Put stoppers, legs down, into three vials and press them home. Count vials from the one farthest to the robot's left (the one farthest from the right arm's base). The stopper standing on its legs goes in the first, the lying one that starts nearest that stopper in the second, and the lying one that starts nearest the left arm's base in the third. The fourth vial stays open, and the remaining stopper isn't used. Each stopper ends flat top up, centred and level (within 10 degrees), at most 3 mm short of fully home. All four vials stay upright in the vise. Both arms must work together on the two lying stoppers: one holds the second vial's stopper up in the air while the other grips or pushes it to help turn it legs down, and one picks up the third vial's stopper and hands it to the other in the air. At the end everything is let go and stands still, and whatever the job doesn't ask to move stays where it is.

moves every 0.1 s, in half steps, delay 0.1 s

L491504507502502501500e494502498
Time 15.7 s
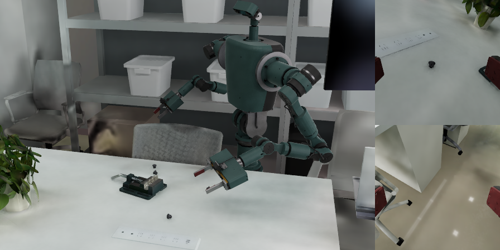C520 R458689807426563475469501595086e573671857 L514683602412534466456473586086e638678660

L466520532505510498500e482510491
L434530561510518497500e460518483
L405532592512528496500e438526477
L385532623512538496500e417528471
L372526652510546495500e400526464
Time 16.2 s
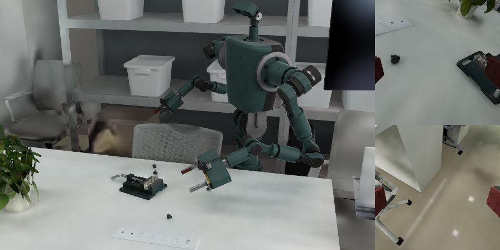C520 R458689807426563475469501595086e573671857 L494689621408538487473466590086e624682656

L368516679507554494500e383520458
L378506698501562492500e370510455
L399502705493566489500e360498451
L424500702487570489500e356482450
L451504685476570489500e356466452
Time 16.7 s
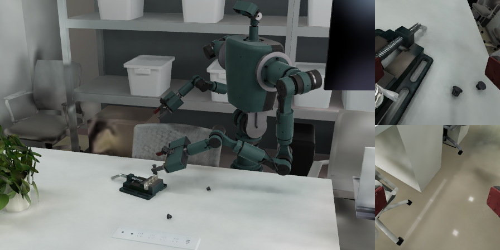C520 R458689807426563475469501595086e573671857 L464692675421547539526468591086e590682645

L475512655469568486500e359452453
L495522620463564484500e364438457
L507528578461556485500e378428460
L512534537456550486500e392420463
L512532502456542486500e404416470
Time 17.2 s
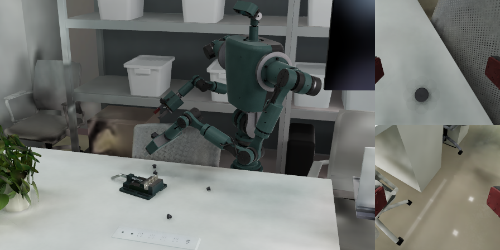C520 R458689807426563475469501595086e573671857 L463697705459574553571490569086e557667635

L509528476460534487500e421420477
L506522462464526487500e436426482
L502514456470518489500e451436488
L500508460478512492500e467454490
L502506473487506495500e483474494
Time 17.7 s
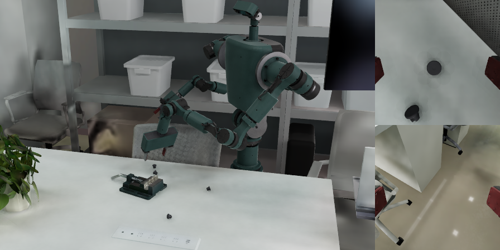C520 R458689807426563475469501595086e573671857 L464701699477590537584500554086e540650630

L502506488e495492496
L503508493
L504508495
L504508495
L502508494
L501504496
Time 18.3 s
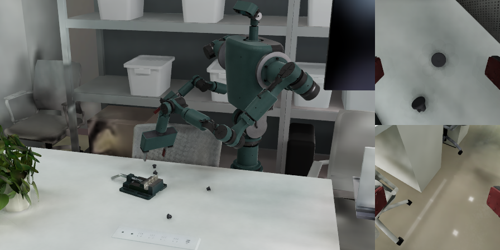C520 R458689807426563475469501595086e573671857 L464701697478592534585501552086e538647630

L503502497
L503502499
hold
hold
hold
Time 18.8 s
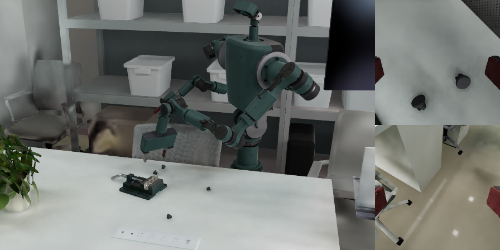C520 R458689807426563475469501595086e573671857 L464702696479592533585501552086e538647629

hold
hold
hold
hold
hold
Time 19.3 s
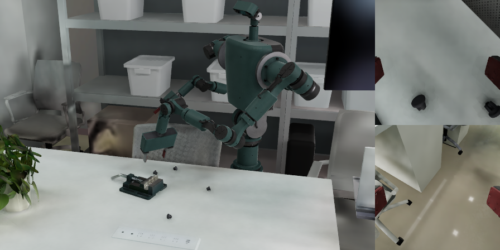C520 R458689807426563475469501595086e573671857 L464702696479592533585501552086e539648629

hold
L511500500503492503460
L522500498504484506460
L526502493504482506460e547560501
L519502494504488506476e545560517
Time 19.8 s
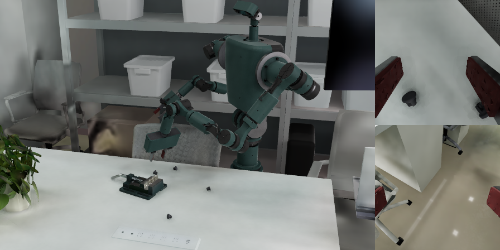C520 R458689807426563475469501595086e573671857 L468702695473590533580502560039e544653627

L522506498505486504490
L527502497506482507500
L527504495505484508500e559556520
L520506497504488506500e551552534
L523508500505486504500
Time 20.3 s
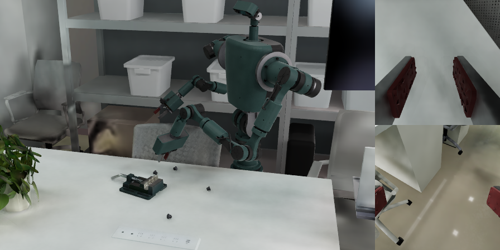C520 R458689807426563475469501595086e573671857 L474703695463587533571503571030e557667631

L527506497505484504500
L529506496506482507500e561544530
L522506498504486506500e557540541
L523508500505486504500
L525506497506484507500
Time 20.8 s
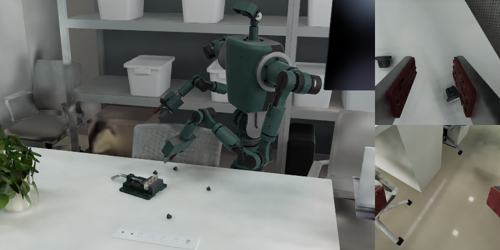C520 R458689807426563475469501595086e573671857 L480703694453582531559503581030e571677638

L527508497506486507500
L522508498504486506500e558526543
L519508496502488505500e557524554
L520508499505488504500
L518506498505488504500
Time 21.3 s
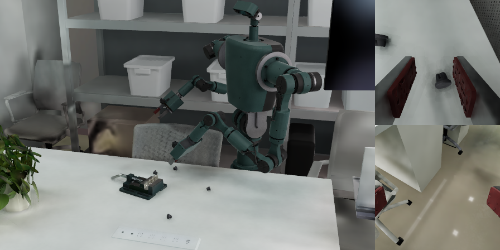C520 R458689807426563475469501595086e573671857 L485705693444578528548503588030e584682645

L517506500503490503500
L515506499501492503500e541508539
L511504498503492503500e541506545
L508504501504494501500
L509504499502496501500
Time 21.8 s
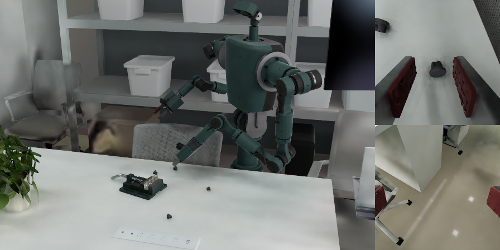C520 R458689807426563475469501595086e573671857 L489706693440576525541502591030e594684652

L509502499501494503500
L509504499501494503500e530500535
L509504499502496501500e530500539
L508504501504496501500
L506504500502496501500
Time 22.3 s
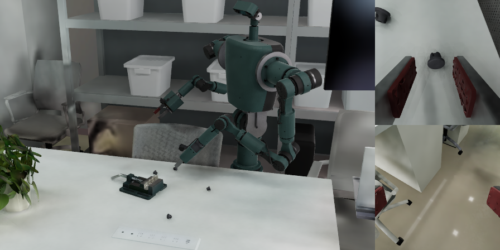C520 R458689807426563475469501595086e573671857 L491707692437574524537501593030e600685657

L507504498502496501500
L505502498501496503500e522498527
L506502500501496503500e523496534
L508502501502494501500
L507504498
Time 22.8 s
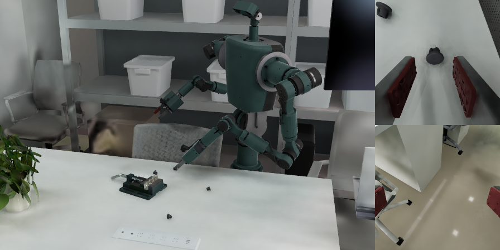C520 R458689807426563475469501595086e573671857 L493708691435573522532501595030e605684662

L504502500502496501500
L506502500501496503500e521496523
L506504500501496503500e524494526
L504504500
hold
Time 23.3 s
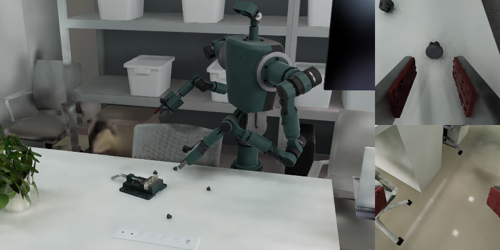C520 R458689807426563475469501595086e573671857 L494708692434572521530500595030e609684665

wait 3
L497500501
L496502500
L493502502
L493502502
L493504502e499496519
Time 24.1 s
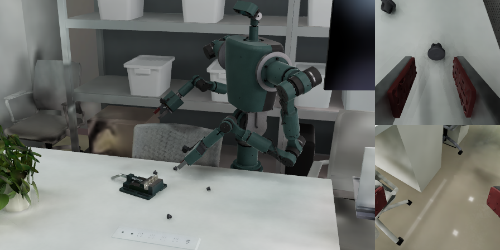C520 R458689807426563475469501595086e573671857 L493708691433572520529500596030e609683666

L493504502e500494522
L495502502
L495502502
L493504502
L494504500
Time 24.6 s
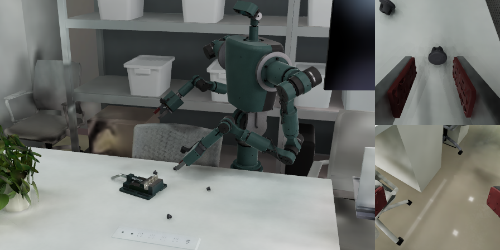C520 R458689807426563475469501595086e573671857 L491709692433572520529500596030e608683669

L495502502
L495502502e497496514
L496502500e499496515
L496504500
L495504502
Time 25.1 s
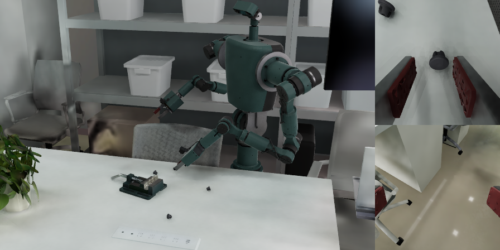C520 R458689807426563475469501595086e573671857 L490710692433572520529500596030e607682670

L495504502
L495504502
L495504502
L495504502
L496504500
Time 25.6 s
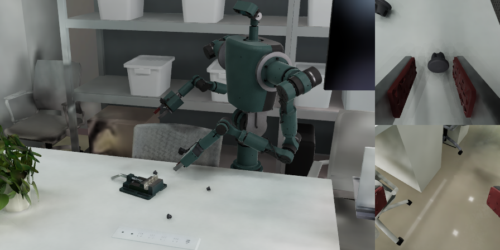C520 R458689807426563475469501595086e573671857 L489711692433572520529501596030e607682670

L496502500
L497504501
L497506501
L498504499
L500504500
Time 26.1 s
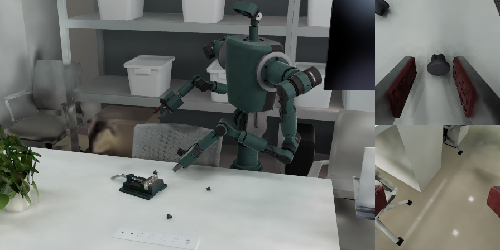C520 R458689807426563475469501595086e573671857 L488712692433572520529500596030e606682670

L500504500
L500504500
L500504500
L500504500
L499504502
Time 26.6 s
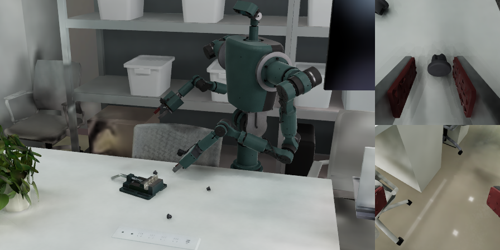C520 R458689807426563475469501595086e573671857 L488713692433571520529500596030e606682670

L499504502
L500500500
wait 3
L501500503
L505500504
L505500504
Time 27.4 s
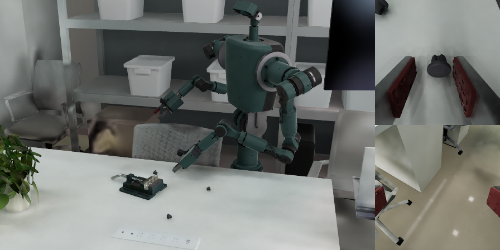C520 R458689807426563475469501595086e573671857 L488713693433571520528500596030e607682670

L505500504
hold
hold
hold
hold
L500500500500500500471
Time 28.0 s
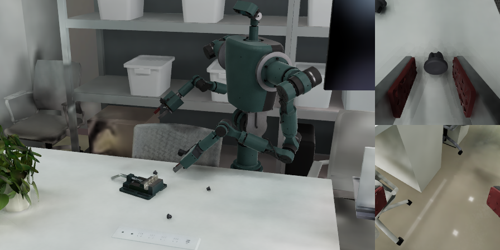C520 R458689807426563475469501595086e573671857 L488713693433571520528500596030e607682671

L500500500500500500471
L500498500500500500483
L500500500500500500483
L498500499500500500483
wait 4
L500484500
L500470500
L498442489
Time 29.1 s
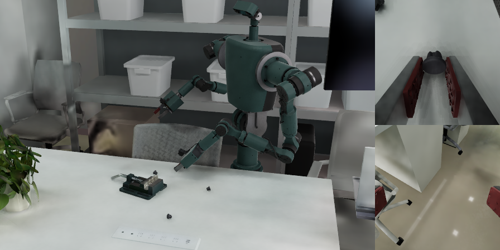C520 R458689807426563475469501595086e573671857 L489711694434572520529500596018e605682671

L494418476
L492410471
L492410471
L489410472
L489410472
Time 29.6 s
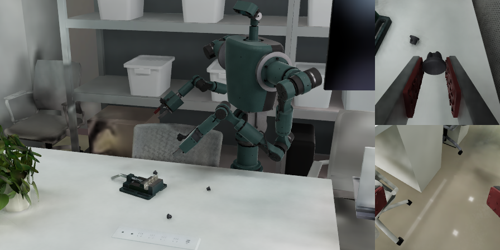C520 R458689807426563475469501595086e573671857 L488688686434572520529500596018e594680673

L491408473e431476523
L491408473e427470524
L493448485
L497486497
hold
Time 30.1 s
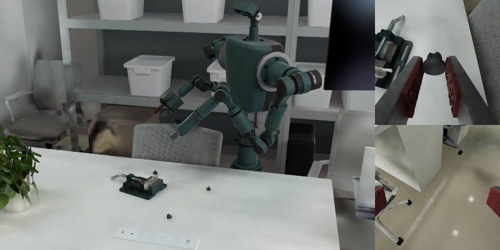C520 R458689807426563475469501595086e573671857 L486671681433571520529500596018e580675676

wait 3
L497502503497502501490e496500499
L489508507487510499490e488498493
L479516509475522497490e472496483
L468522511465530497490e461494474
L463530507455536496490e452490469
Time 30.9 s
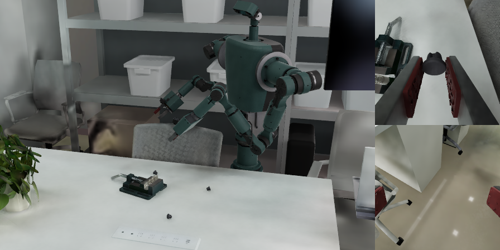C520 R458689807426563475469501595086e573671857 L482675683437576517543516589018e575674673

L460536500448542491490e443486464
L454542487443546487490e435478458
L451546471442548484490e434474454
L454546453441548480490e432468453
L456540434441546475490e430460452
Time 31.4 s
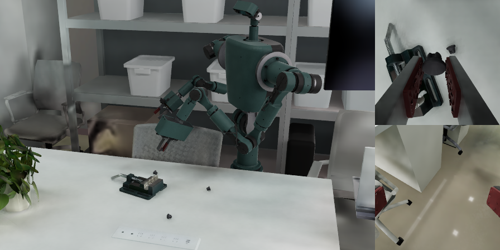C520 R458689807426563475469501595086e573671857 L470688678453588497580544541018e560668662

L460534419445544471490e432454453
L463526407450540468490e436450454
L469514401456534468490e442448457
L479504398463528469490e449448459
L486498403469522469490e456448464
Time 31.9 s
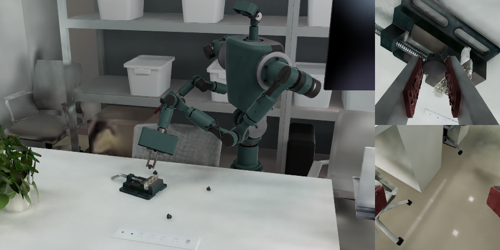C520 R458689807426563475469501595086e573671857 L463695656472592471596527494018e545657652

L490492413475518471490e462452471
L495488428481514476490e471460476
L497488445487508482490e479470481
L499492470493504491490e488482491
L499496491e497496497
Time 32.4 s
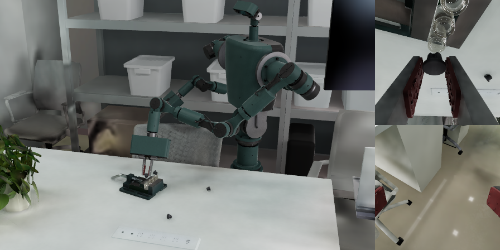C520 R458689807426563475469501595086e573671857 L461693637488589456597501477018e537647645

hold
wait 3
L501504498
L501506498
L500506500
L500506500
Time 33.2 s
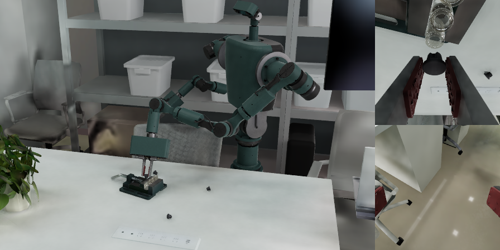C520 R458689807426563475469501595086e573671857 L461694636489589456597501477018e537647644

L500508500
L500508500
L500506500
L502506501
L500504500
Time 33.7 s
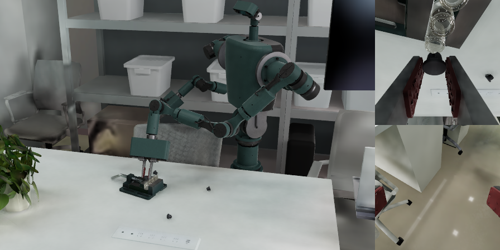C520 R458689807426563475469501595086e573671857 L461696636489589456597501477018e537647644

hold
hold
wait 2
L500504500
L500506500
L500504500
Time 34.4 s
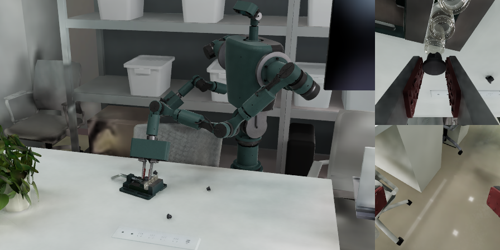C520 R458689807426563475469501595086e573671857 L461697636489589456597501477018e537648645

L500506500
L500508500
L500506500
L500504500
L500506500
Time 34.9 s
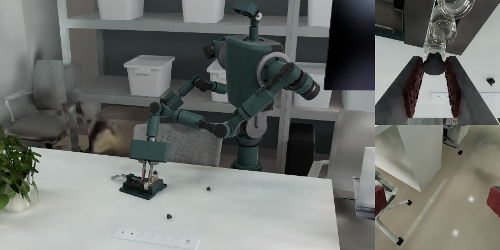C520 R458689807426563475469501595086e573671857 L461698636489589456597501477018e538648645

L500504500
L500504500
L500504500
L500504500
L500504500
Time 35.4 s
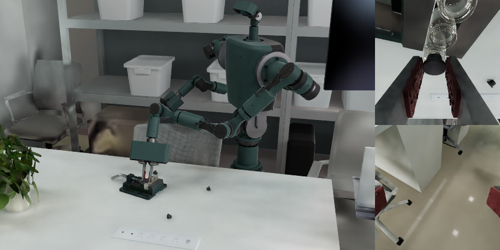C520 R458689807426563475469501595086e573671857 L461699636489589456597501477018e538648645

L500504500
L500504500
hold
L500504500
hold
L500500500
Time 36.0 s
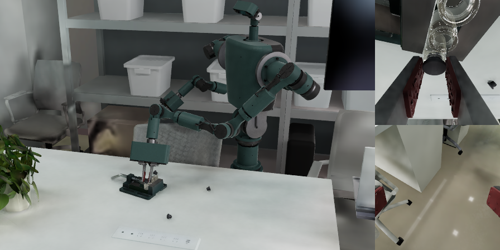C520 R458689807426563475469501595086e573671857 L461700636489589456597501476018e538648645

hold
hold
hold
L500500500500500500514
L500500500500500500509
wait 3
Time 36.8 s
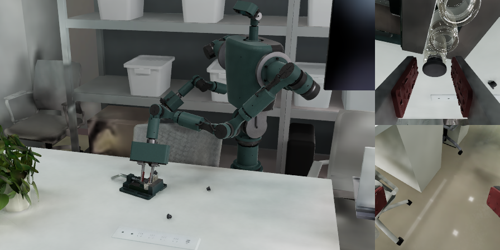C520 R458689807426563475469501595086e573671857 L461700636489589456597501476027e538648645

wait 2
L500486496
L500470489
L498480493
L499496497
hold
